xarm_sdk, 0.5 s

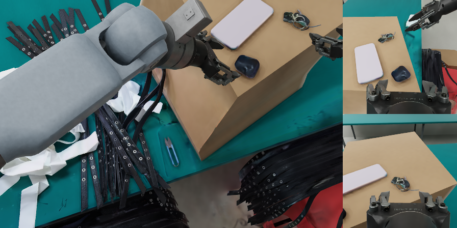R 706 -352 438, 80 17 -58, 20 -98 -1, 63. L 618 -125 457, 32 -61 -72, -91 -42 -6, 75. Camera 180 3 1125, 43 0 -90, -1 -100 0
right.set_servo_cartesian([705.8, -351.7, 437.7, -179.3, -54.9, 11.1])
right.set_gripper_position(522)
left.set_servo_cartesian([617.6, -124.9, 456.7, -175.5, -43.5, -68.5])
left.set_gripper_position(614)

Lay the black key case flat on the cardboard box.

finish()
